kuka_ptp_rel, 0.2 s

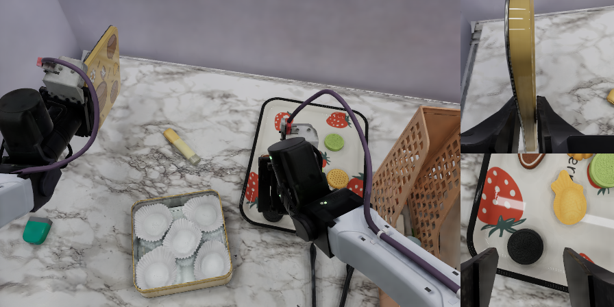R joints 37 107 73 -14 15 18, 394 -46 88, 67 19 -72, 23 -97 -3, 62. L joints 8 91 49 30 6 9, 474 364 182, 98 4 -20, 1 -99 -14, 12. Camera 49 -7 752, 53 10 -84, 19 -98 0

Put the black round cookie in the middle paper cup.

R: PTP_REL {A1 0.53, A2 0.43, A3 -0.27, A4 0.35, A5 0.42, A6 0.84}
R: GRIP(61.4)
L: PTP_REL {A1 0.25, A2 0.01, A3 0.05, A4 0.02, A5 -0.01, A6 -2.68}
L: GRIP(0.0)
